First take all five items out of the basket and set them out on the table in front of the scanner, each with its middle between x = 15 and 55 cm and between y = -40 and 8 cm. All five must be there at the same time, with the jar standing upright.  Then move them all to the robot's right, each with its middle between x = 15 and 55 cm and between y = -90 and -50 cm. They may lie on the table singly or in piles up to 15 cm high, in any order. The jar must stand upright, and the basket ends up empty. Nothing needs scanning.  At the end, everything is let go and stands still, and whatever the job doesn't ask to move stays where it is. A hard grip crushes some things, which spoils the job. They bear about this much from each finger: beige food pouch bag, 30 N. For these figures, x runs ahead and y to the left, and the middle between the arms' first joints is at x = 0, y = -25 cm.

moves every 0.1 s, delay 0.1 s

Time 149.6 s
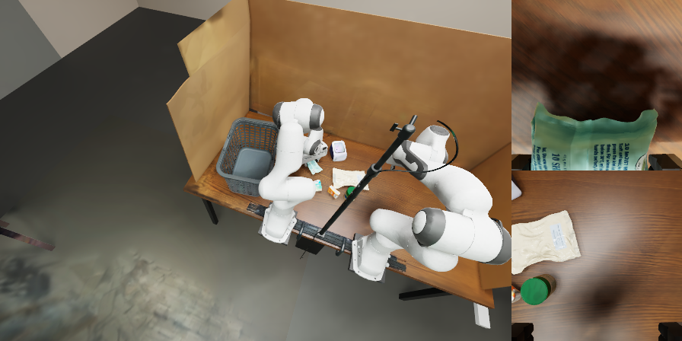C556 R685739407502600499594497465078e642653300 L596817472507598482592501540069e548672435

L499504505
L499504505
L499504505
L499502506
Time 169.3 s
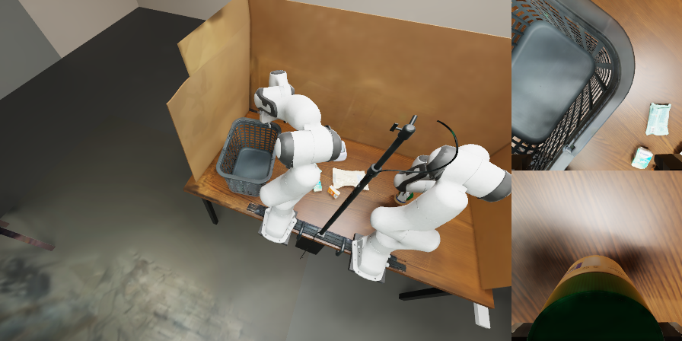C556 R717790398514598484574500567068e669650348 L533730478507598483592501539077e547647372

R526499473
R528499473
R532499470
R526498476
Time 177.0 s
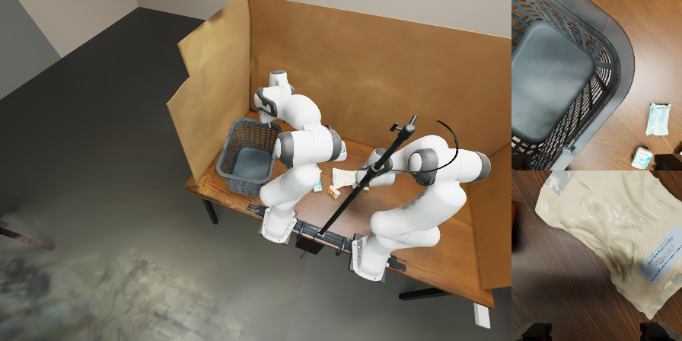C556 R658795419503600495579501561055e657651356 L533730478507598483592501539077e547647372

R462496493502504500500
R460496493502504500500
R459496493503504500500
R456497493503504500500
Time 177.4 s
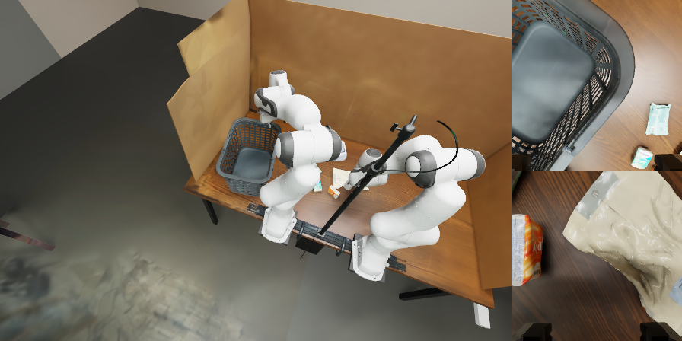C556 R646794419502600496580501560055e654651356 L533730478507598483592501539077e547647372

R462497493502504500500
R466498493502504500500
R471498494502504500500
R474498495501504500500
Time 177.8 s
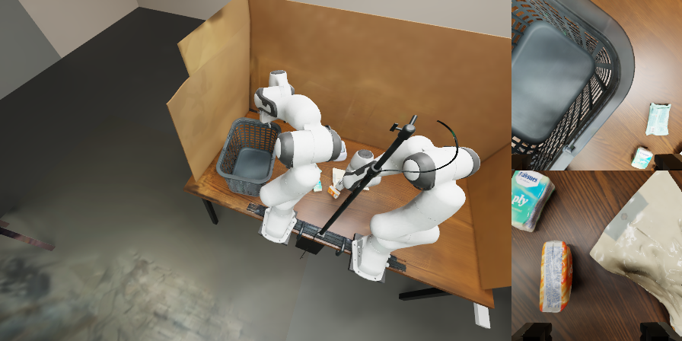C556 R635794418501600498581500559055e651651356 L533730478507598483592501539077e547647372

R477499495501504500500
R480499496501503500500
R483499498501503500500
R484500498501503500500
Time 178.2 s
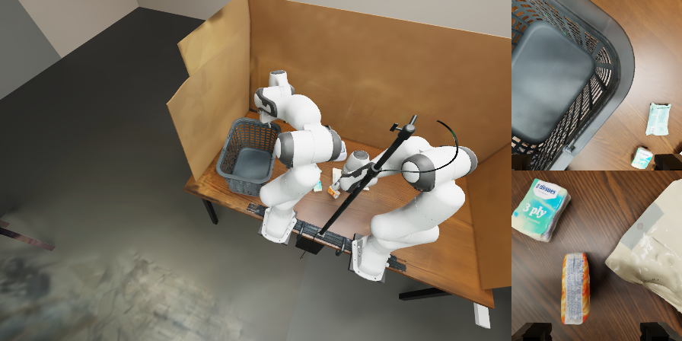C556 R629794417501600499582500558055e649651355 L533730478507598483592501539077e547647372

R485500499501503500500
R485500499501503500500
R485500499
R487501499
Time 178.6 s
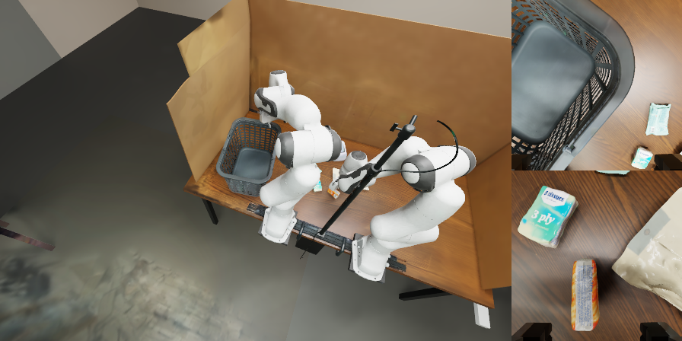C556 R626793417500600500582500557055e649651355 L533730478507598483592501539077e547647372

R490501499
R493502499
R494502499
R495502499
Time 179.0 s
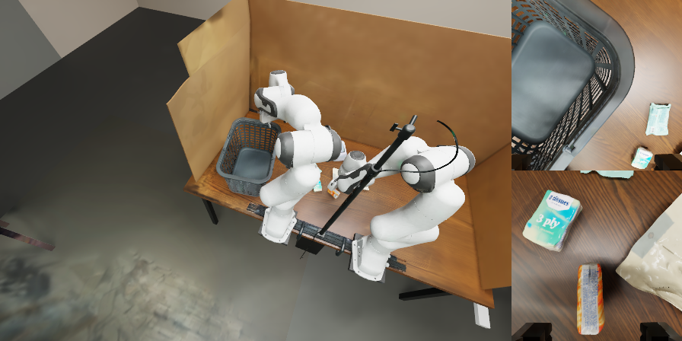C556 R625793417500600500582500557055e648651355 L533730478507598483592501539077e547647372

R495502499
R495502499
R497501500
hold
